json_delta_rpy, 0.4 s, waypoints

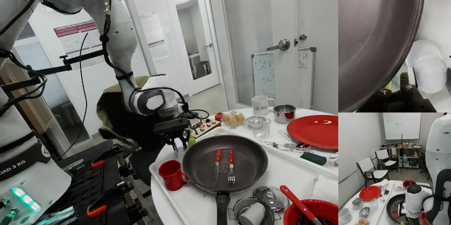R 451 138 75, 0 -1 -100, -85 52 0, 32. Camera 244 -473 498, 30 89 -35, 87 -40 -28

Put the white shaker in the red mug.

{"arm": {"position": {"x": 0.0, "y": 0.0, "z": 50.0}, "rotation": {"roll": 0.1, "pitch": 0.1, "yaw": 0.0}, "grip": 0.00}}
